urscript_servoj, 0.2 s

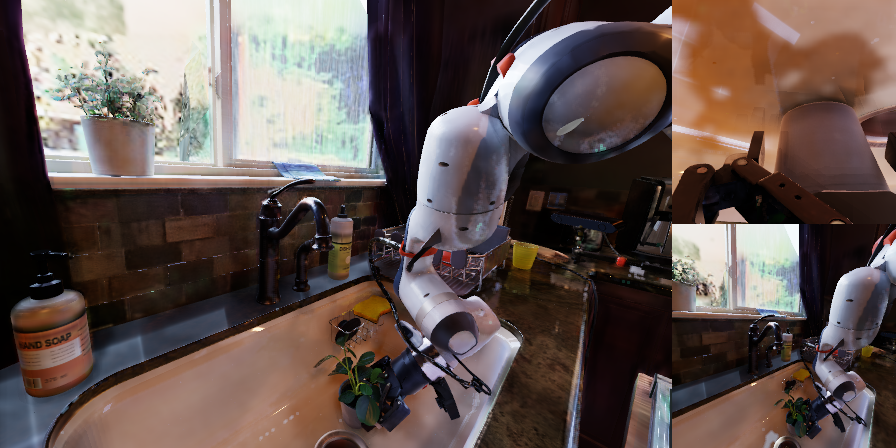R joints 49 55 -29 -131 143 122 -157, 467 188 -198, 42 56 -72, -80 60 0, 88. Camera 131 565 315, 76 -62 -21, -62 -78 6
servoj([0.8629, 0.9585, -0.5127, -2.2877, 2.4954, 2.1229, -2.7340])
rq_move(0)

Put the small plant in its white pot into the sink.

servoj([0.8687, 0.9387, -0.5161, -2.2940, 2.4945, 2.1263, -2.7314])
